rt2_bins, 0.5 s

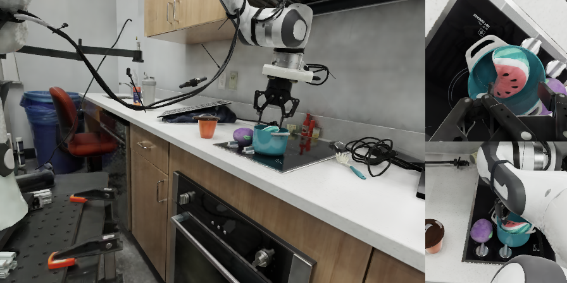R 691 150 96, -11 6 -99, -81 58 12, 63. Camera 233 -479 222, 37 89 -26, 93 -36 7

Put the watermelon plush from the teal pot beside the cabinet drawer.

0 126 129 111 127 129 129 72
